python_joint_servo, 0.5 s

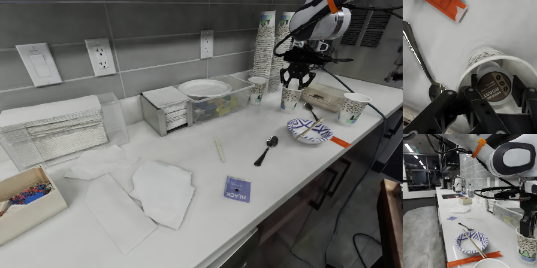R joints -19 24 -23 -104 11 127 39, 501 -405 91, 1 0 -100, 100 9 1, 44. Camera 395 498 405, 45 -70 -55, -84 -54 0
arm.servo_j([-0.324, 0.412, -0.396, -1.821, 0.195, 2.216, 0.674])
arm.gripper.move(0.044)

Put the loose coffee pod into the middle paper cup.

arm.servo_j([-0.325, 0.416, -0.396, -1.812, 0.195, 2.201, 0.674])
arm.gripper.move(0.059)
